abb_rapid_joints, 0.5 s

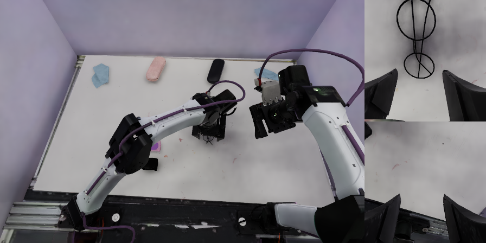R joints 3 80 74 -66 -6 -17, 267 -284 173, 30 12 -95, 36 -93 0, 64. L joints -53 140 123 -57 -6 -45, 308 -111 35, 25 -15 -96, -15 -98 12, 69. Camera -46 -12 778, 49 1 -87, 3 -100 0
T_ROB_R: MoveAbsJ [2.6,79.5,73.6,-65.7,-5.6,-17.2], vmax, fine, tool0;
T_ROB_R: g_MoveTo 64.0;
T_ROB_L: MoveAbsJ [-53.0,139.7,122.9,-57.0,-6.1,-45.1], vmax, fine, tool0;
T_ROB_L: g_MoveTo 68.7;

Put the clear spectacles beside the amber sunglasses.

T_ROB_R: g_MoveTo 63.0;
T_ROB_L: MoveAbsJ [-52.4,141.4,122.7,-54.3,-6.4,-45.9], vmax, fine, tool0;
T_ROB_L: g_MoveTo 69.6;
